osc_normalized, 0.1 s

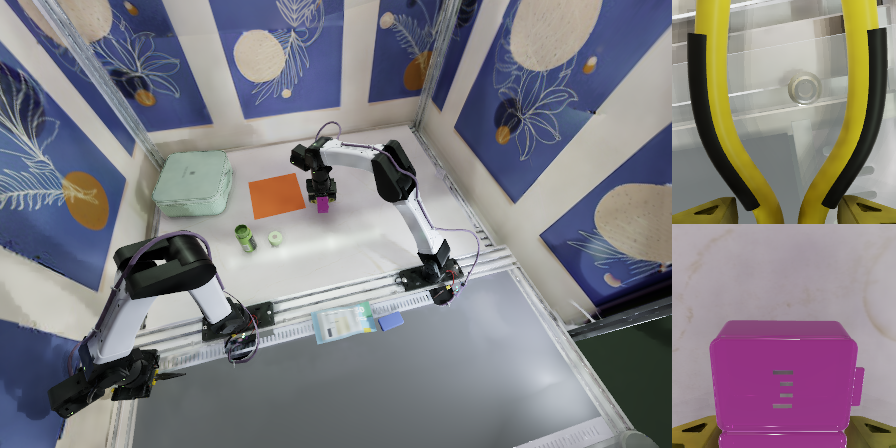R 354 -25 40, 6 -4 -100, -16 -99 3, 41. L -92 535 14, 3 22 -98, 99 -16 0, 35. Camera -272 89 813, 55 -14 -83, -25 -97 1

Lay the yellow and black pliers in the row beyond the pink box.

[-0.047, 0.059, -0.007, 0.001, 0.006, 0.022, 1.00, 0.006, -0.003, 0.043, 0.003, -0.002, 0.001, 1.00]
